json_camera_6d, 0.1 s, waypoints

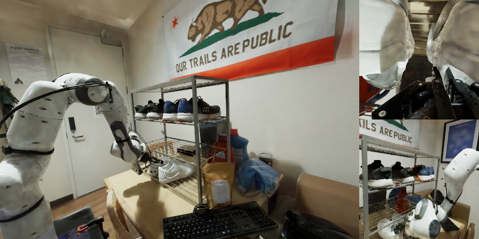R -129 296 1007, 76 39 52, -58 3 81, 11. Camera 527, -7 -99 -12
{"arm": {"position": [-0.129, 0.296, 1.007], "rotation": [-0.302, 0.920, -0.249, -0.580, 0.030, 0.814], "gripper": 0.011}}

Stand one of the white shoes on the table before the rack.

{"arm": {"position": [-0.160, 0.283, 0.984], "rotation": [-0.310, 0.923, -0.228, -0.563, 0.015, 0.826], "gripper": 0.000}}
